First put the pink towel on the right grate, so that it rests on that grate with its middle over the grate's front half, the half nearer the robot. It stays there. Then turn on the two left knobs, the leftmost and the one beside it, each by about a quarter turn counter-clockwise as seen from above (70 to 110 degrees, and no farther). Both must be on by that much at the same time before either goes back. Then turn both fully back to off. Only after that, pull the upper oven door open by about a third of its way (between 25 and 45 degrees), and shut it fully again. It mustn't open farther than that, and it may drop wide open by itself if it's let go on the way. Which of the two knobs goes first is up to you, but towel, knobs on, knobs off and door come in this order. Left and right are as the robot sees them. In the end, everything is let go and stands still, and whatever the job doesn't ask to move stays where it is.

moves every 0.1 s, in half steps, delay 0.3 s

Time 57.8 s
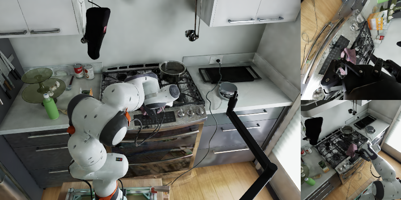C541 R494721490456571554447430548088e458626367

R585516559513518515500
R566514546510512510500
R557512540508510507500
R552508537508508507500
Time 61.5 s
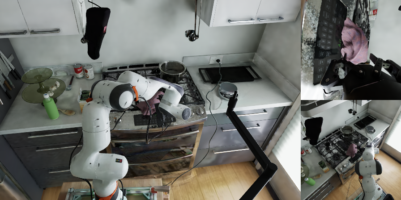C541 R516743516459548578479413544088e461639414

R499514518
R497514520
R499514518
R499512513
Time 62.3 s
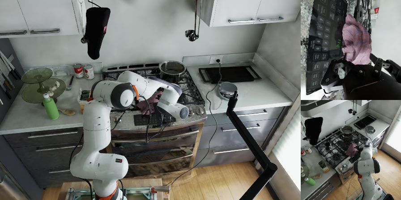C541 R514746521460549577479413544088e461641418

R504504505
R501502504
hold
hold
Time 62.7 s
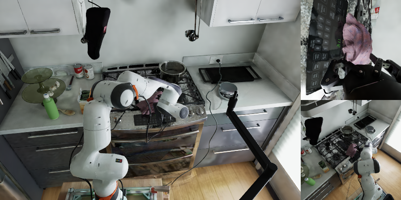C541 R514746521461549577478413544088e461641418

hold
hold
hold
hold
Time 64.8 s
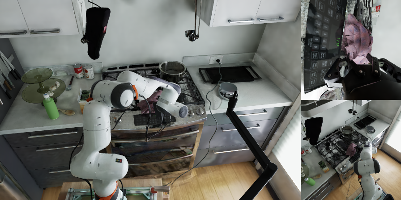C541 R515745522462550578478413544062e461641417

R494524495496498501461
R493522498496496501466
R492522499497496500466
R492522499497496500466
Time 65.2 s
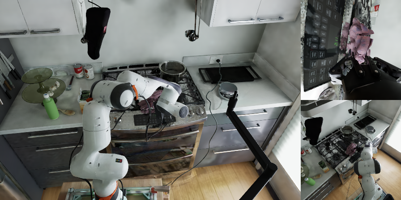C541 R515744522462549579478413544035e461640416

R492522499
R492522499
R492522499
R492522499
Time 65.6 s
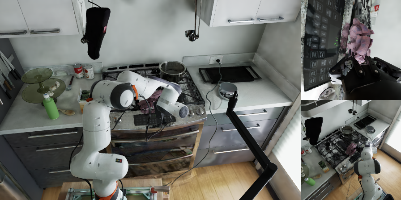C541 R515744522462549579479413544035e461640416

R492522499
R492522499
R492522499
R492522499
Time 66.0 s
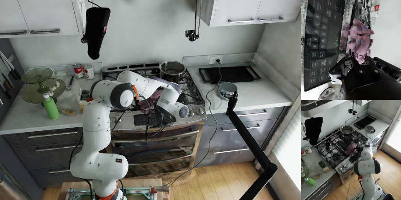C541 R515743522462549579479413544034e461640416

R492522499
R492522499
R492508499
R492494499
R495456504
R496420508
R505384524497498500468
R522358536499498498474
R537348550500500497478
R550352555500500497481
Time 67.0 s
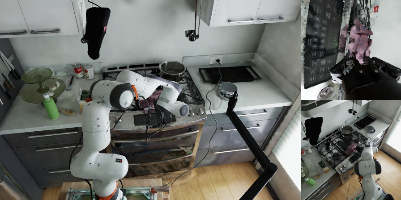C541 R515740521461550578478413545025e460638414

R542398541499500498481
R529444526498498497481
R518478511
R514492505
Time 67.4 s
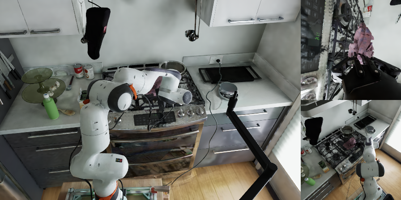C541 R518720527462549578479413544019e460635409

R514494505
R514494505
R512494506
R509496506
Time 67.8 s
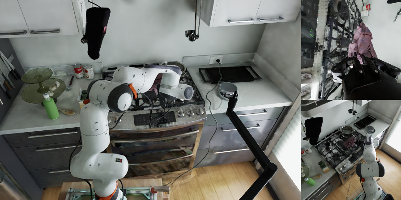C541 R520715529462549579479413544019e460635408

R504500505
hold
hold
hold
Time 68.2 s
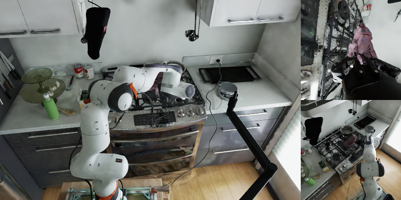C541 R521715530462550578478413545019e460635409

hold
R499496498
R499496498
R499496498
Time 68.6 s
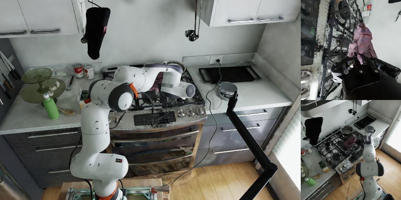C541 R521715530461550577477414545019e461636410

hold
hold
hold
hold
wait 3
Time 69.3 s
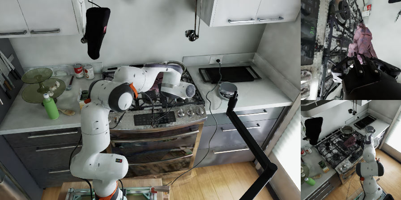C541 R521715530461550577477414545019e461636410

hold
hold
hold
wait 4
R510502507498506501490
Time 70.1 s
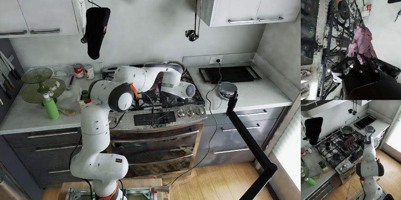C541 R521714530461550577477413545019e461636410

R522502516498512501490
R548502535500522500490
R569502554502530499490
R573504563502532499490
R580510573500534497490
R587516578498536497490
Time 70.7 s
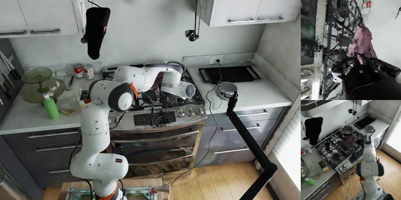C541 R524714531465550579481413546019e461636410

R588516580498536497490
R592516582499536498490
R595516582500538497490
R592516579500536497490
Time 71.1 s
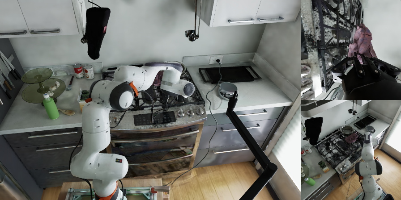C541 R534713538478550584489413548019e461638414

R592518582500538497490
R593518583500538497490
R589516581500536497490
R586534561499536496490
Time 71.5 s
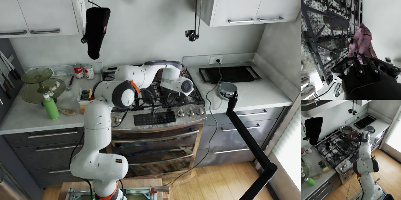C541 R545713546493550586497413550019e462644421

R587552541499538496490
R562568507500530497490
R535578480500518497490
R517562475500510497490
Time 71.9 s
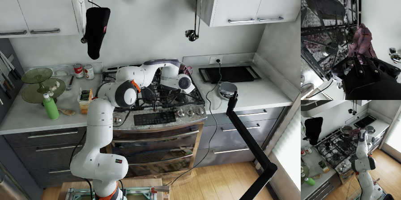C541 R556714554508550586506414550019e463650428

R506560468501506494490
R499558468501504494490
R494558468
R491546474
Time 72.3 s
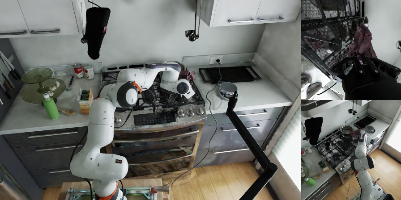C541 R561724551516551585512414550019e463654432

R492538479
R494532485
R495528486
R495528486
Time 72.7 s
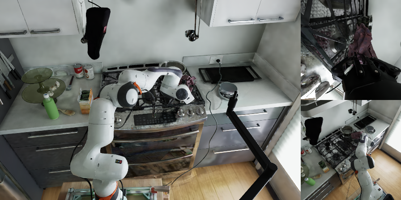C541 R561731547517551584512414550019e464654432

R496526488
R495526489
R496524491
R496526491
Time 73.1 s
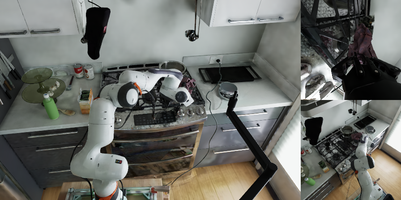C541 R561735546517551584512414550019e464654432

R495520494
R496516495
R498512497
R499508498
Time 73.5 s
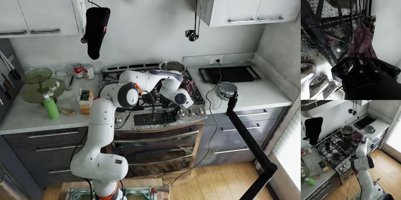C541 R560737544517551584512414550019e464655432

R499508498
R499508498
R499506498
hold
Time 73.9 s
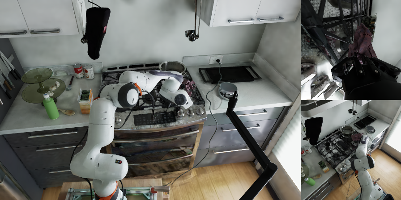C541 R560738544517551584511414549019e464655432

hold
hold
hold
R500500500500500500540
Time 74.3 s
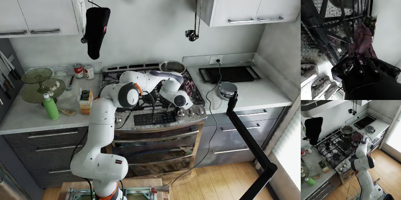C541 R560739544518550585510413549019e464655432

R500500500500500500540
R500500500500500500540
R500500500500500500533
R500500500500500500524
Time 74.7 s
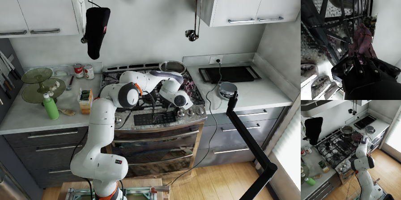C541 R560739544518550585510413549023e464655432

R500500500500500500515
R500500500500500500507
hold
hold
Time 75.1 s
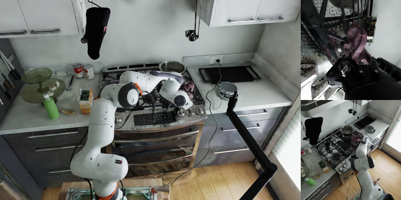C541 R560739544518550585510413549058e464655432

hold
hold
hold
hold
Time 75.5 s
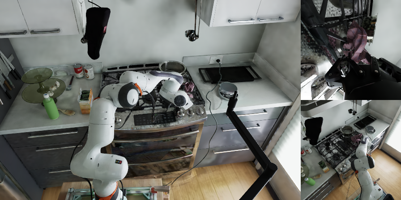C541 R560739544518550585510413549061e464655432

hold
R498488487
R496478474
R483458443499498498500
R470440415498494497500
R446442406493484490500
R425450404491476487500
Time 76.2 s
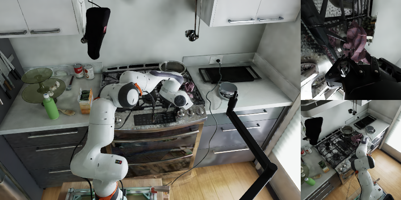C541 R560738543518550585510413549061e464653430

R417466420489476488500
R405486431487470485500
R398500438483464480500
R422506451485472483500
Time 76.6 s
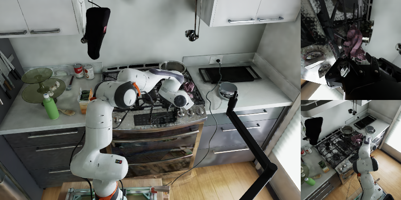C541 R556730533516550585502414551061e462644421

R422508451486470481500
R419508450485466479500
R437508457487474482500
R431506453486472481500
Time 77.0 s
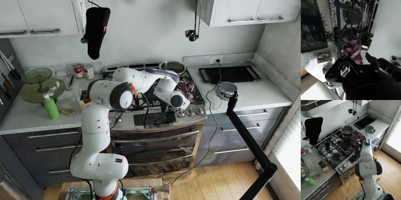C541 R544729526508554584486418555061e459637412

R425506451485468479500
R439506458487474482500
R431504456487472482500
R426506453485468479500
